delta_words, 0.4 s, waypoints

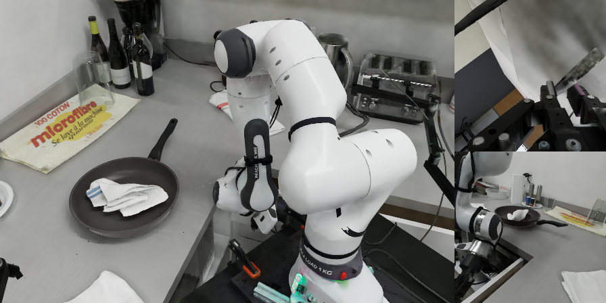R 274 935 841, 90 42 10, 23 -66 72, 20. Camera 1088, 0 62 78, 100 0 0

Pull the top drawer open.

R left 4 down 2 near 8 tipnear 1 tipleft 2 open 3
